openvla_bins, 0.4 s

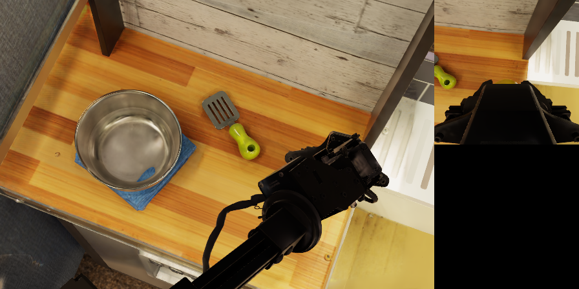R 122 20 721, 15 -7 99, 96 24 -13, 31. Camera 768, 0 -34 -94

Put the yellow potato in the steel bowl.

43 111 130 75 112 101 0
